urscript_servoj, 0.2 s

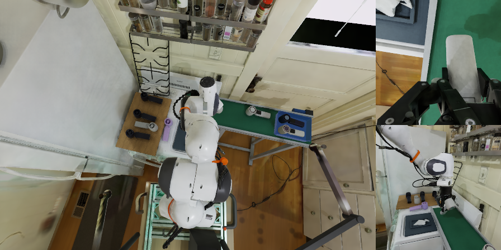R joints -8 10 0 -124 -10 133 89, 552 -104 162, -1 -13 -99, 100 -2 -1, 39. Camera 132 -7 1152, 31 3 -95, 6 -100 -1
servoj([-0.1480, 0.1689, 0.0046, -2.1605, -0.1816, 2.3239, 1.5611])
rq_move(139)

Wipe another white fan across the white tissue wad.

servoj([-0.0952, 0.2616, -0.0391, -2.0227, -0.3909, 2.2517, 1.7525])
rq_move(255)
